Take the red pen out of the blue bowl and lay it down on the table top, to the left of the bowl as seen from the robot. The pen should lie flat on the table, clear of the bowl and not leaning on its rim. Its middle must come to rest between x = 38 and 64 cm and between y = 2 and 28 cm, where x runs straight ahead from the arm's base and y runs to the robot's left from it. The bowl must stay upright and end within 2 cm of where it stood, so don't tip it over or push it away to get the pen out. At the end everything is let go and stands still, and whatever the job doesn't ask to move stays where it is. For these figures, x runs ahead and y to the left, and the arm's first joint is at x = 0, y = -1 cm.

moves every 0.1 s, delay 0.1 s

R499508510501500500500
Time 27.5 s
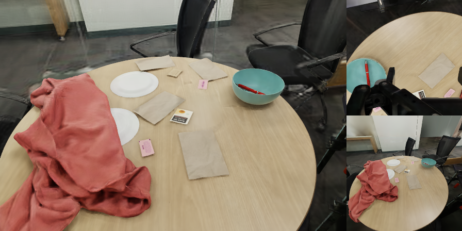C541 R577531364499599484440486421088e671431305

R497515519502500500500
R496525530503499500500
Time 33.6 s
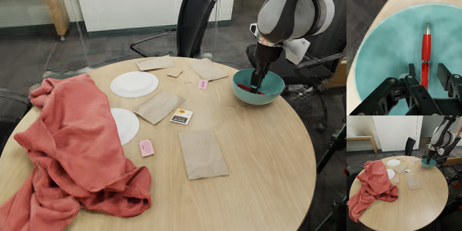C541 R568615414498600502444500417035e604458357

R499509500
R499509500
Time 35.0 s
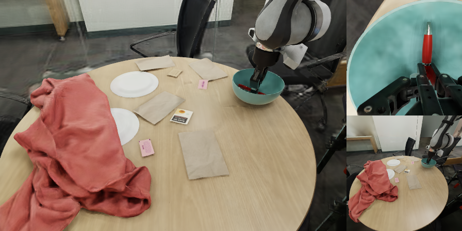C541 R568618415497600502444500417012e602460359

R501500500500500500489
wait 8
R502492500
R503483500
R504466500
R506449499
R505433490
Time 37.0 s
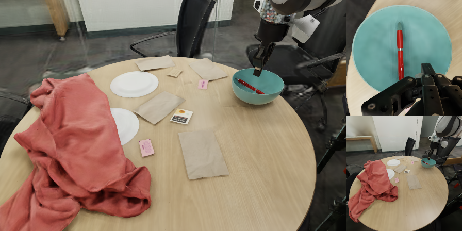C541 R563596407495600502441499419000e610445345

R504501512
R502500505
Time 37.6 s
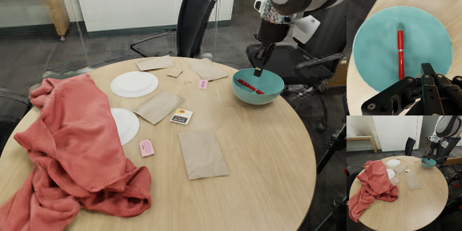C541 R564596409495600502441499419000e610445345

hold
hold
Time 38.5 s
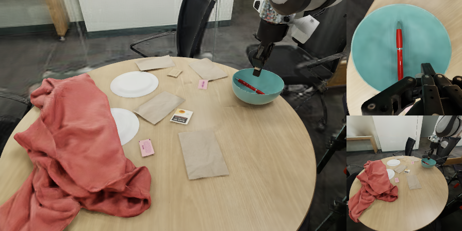C541 R563596408495600502441499419000e610445345

hold
R505502511502499502518
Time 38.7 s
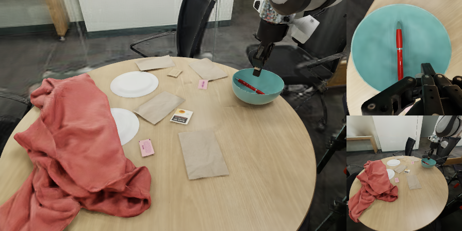C541 R563596408495600502441499419000e610445345

R508504522503499504518
R509517528505498505529
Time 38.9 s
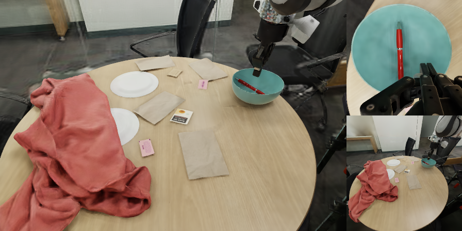C541 R564596409494600503441499419008e610445346

R508530528505498506520
R505535523505498506511
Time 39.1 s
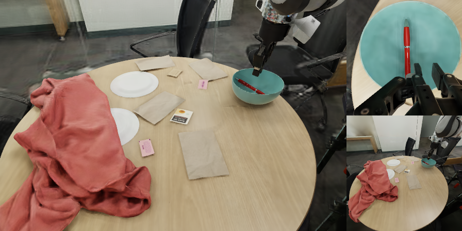C541 R566598413492600505441500419026e611446348

R501538515504497506500
R498534510504497506500
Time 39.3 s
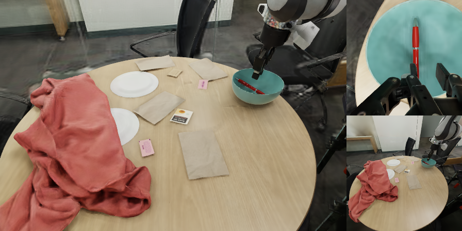C541 R567604416490599507441500419033e610450354

R496528507504498505500
R496522506504498505500
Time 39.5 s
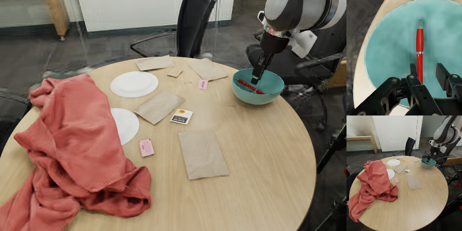C541 R567608416488599508442500419033e610453357

R496514506503498504500
R496511505502498503500
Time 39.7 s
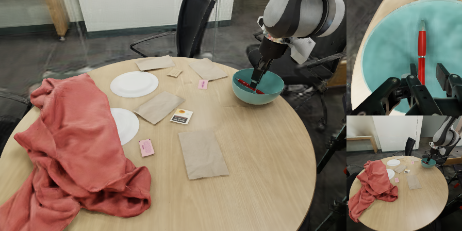C541 R567611416487599509442500418033e610455360

R497508506502499503500
R497508505502499502500
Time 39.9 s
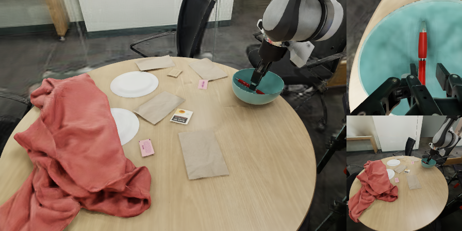C541 R567613417486599509443500418033e610457362

R497509504502499502500
R498508504
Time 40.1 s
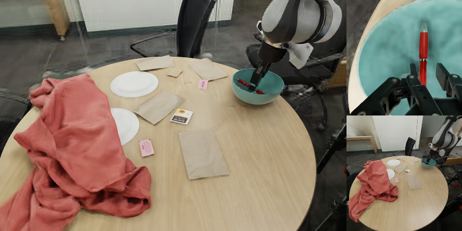C541 R567614417486599509443500418033e610458363

R498507504
R498506504
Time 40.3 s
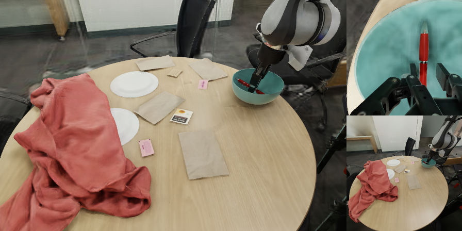C541 R567616417486599510443500418033e610459364

R498504504
R498502504
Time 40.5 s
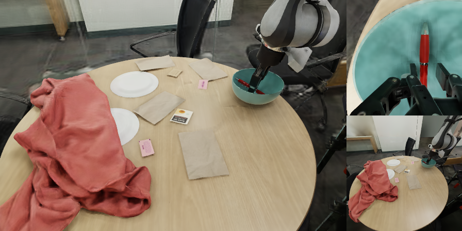C541 R567617417486599510443500418033e609460365

R499500504
R499499504
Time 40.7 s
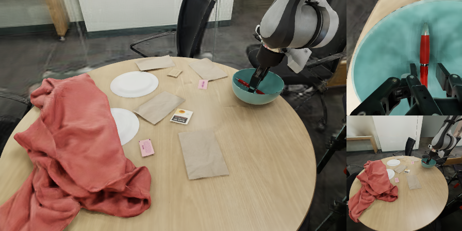C541 R567617417486599510443500418033e609460365

R499499504
R499499503
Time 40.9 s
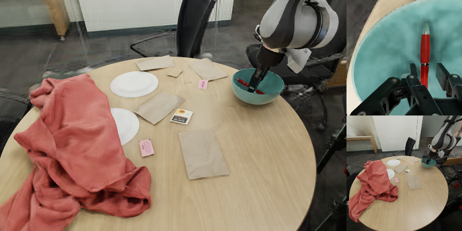C541 R566617417485598510443500418033e610460365

hold
hold
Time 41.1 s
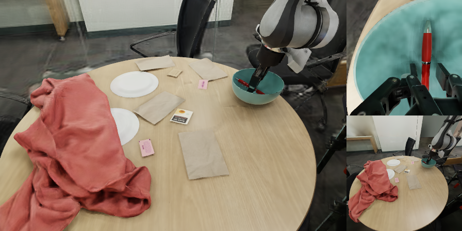C541 R566617418485598511443500418033e610460366

hold
hold
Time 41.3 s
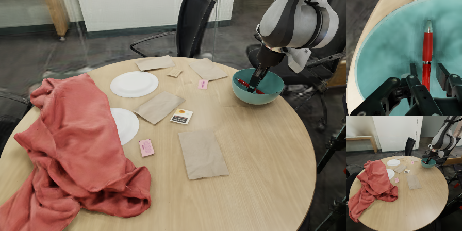C541 R566617418484598511443500418033e610460366

hold
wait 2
R501500500500500500468
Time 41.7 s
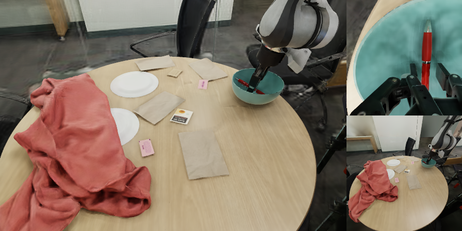C541 R566617418484598511443500418033e610460366

R501500500500500500468
R501500500500500500471
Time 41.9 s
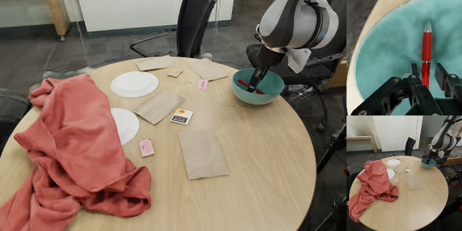C541 R566617418484598511443500418025e610460366

R501500500500500500481
R500500500500500500488
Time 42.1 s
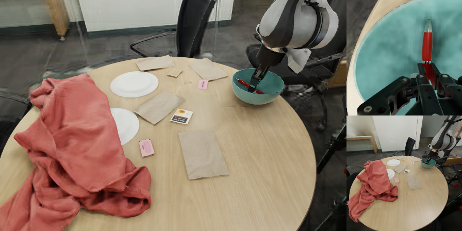C541 R566617418484598511443500418012e610460366

R501500500500500500489
R500500500500500500489
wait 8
R502491498
R503483496
R504465495
R505448493
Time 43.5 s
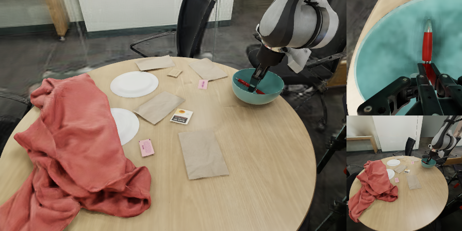C541 R566616418484598511443500418012e611460366

R505430486
R505419478
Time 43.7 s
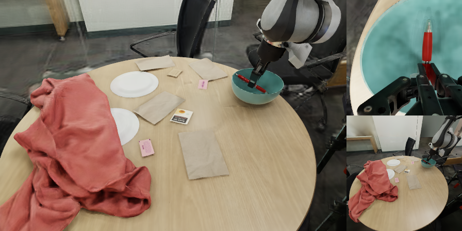C541 R566611419483598512444501417012e612456363

R501432462497504498490
R498450448496507498490
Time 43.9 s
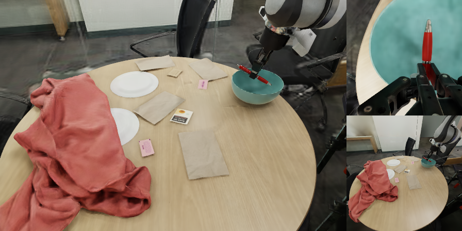C541 R565601419483598512444501417012e614450356

R497468439496509497490
R501483449496508496490
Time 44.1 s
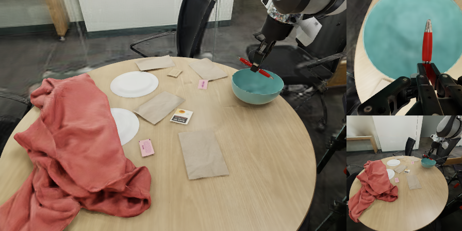C541 R563594413483598512441500419012e615444349

R501489451496508496490
R500491453496509496490
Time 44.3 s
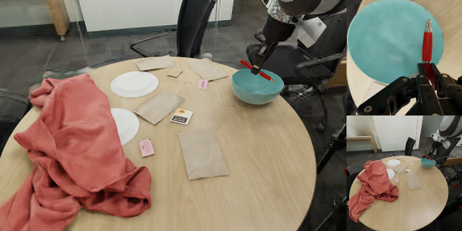C541 R561593406485598511438499421012e614442344

R498491450496511496490
R499490457497509497490
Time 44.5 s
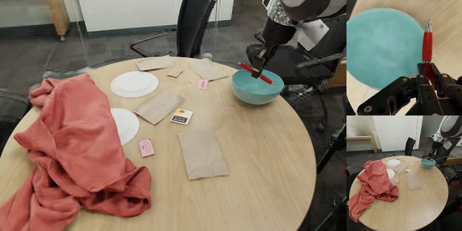C541 R560593399487599510434499425012e613441339

R498491455497509497490
R498491453497510497490
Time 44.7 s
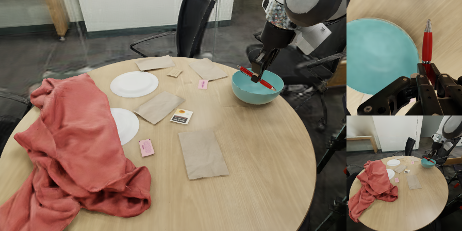C541 R558593394488599510432499427012e612440337

R498492450496511497490
R499492457496509498490
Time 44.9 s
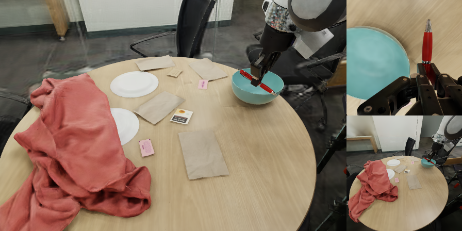C541 R557592389489599510429499430012e612440334

R499493456496509498490
R499493455496509497490
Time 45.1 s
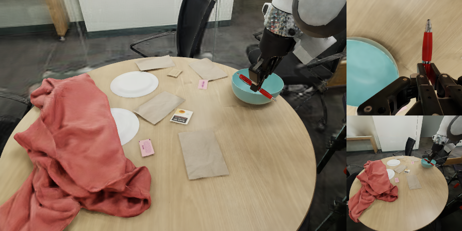C541 R555593382490599509426499433012e611439331

R498494451496510497490
R499494458497509497490
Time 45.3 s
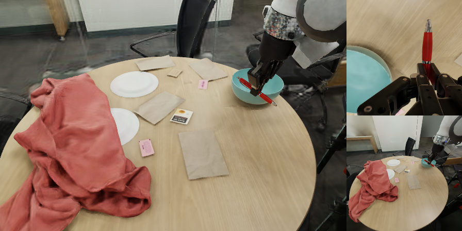C541 R553593377491599508423499436012e611439328

R498496457497509497490
R498498456496510497490
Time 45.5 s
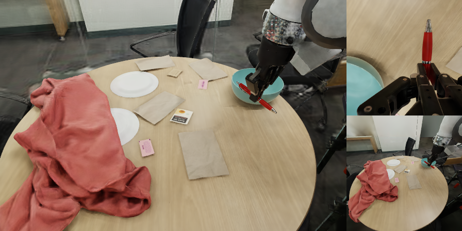C541 R551593369493599507420499440012e610438325

R497499452496511497490
R499498461497509497490
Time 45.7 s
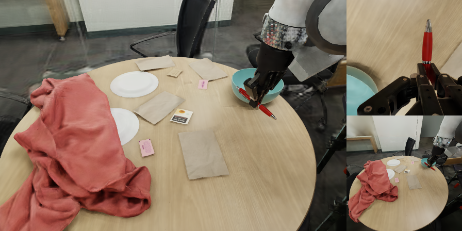C541 R550594365493600506418498443012e610438323

R499502460497509497490
R499506460497510497490
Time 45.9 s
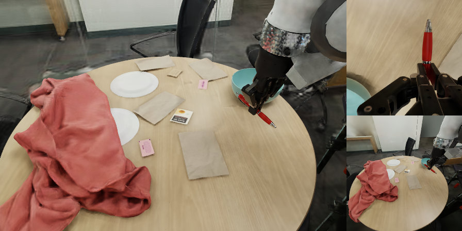C541 R548594358494600505416498446012e609438321

R498511457497511496490
R499511464497509496490
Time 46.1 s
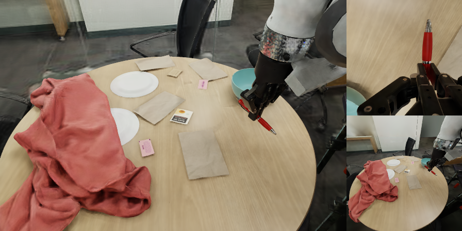C541 R547595353495600504414498450012e608438319

R498520466497510496490
R497528469497511496490
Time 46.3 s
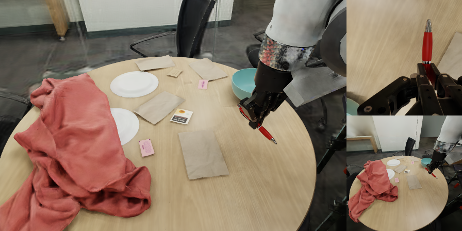C541 R547597348496600503412498453012e607439317

R494535470497512496490
R493530478498510497490
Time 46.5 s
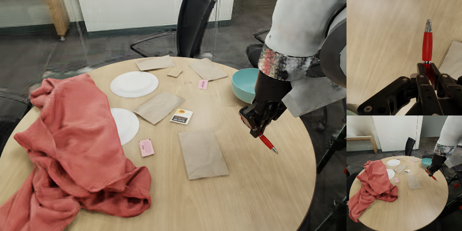C541 R547600343498600502410499457012e604441316

R494533487499507498490
R495533495500505499490
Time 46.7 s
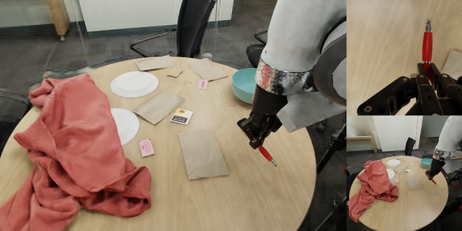C541 R546605339500600501408500460012e600444315

R496532499500504500490
R497529500500503500490
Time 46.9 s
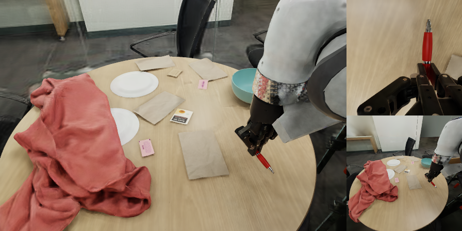C541 R546609338500600501408500461012e596447315

R497525500
R497520500
